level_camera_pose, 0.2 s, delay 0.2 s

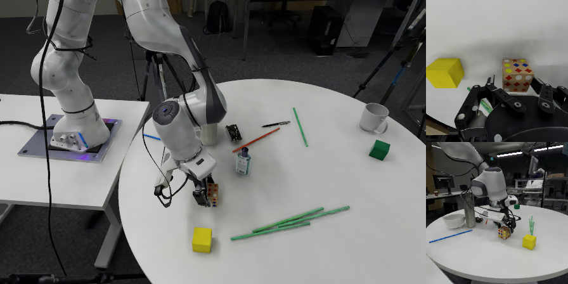R -9 697 486, 29 96 -3, 10 0 99, 79. Camera 736, 0 69 72, 100 0 0
R498674371529596497510500599079

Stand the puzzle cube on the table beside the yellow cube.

R496665373529596497510500599078
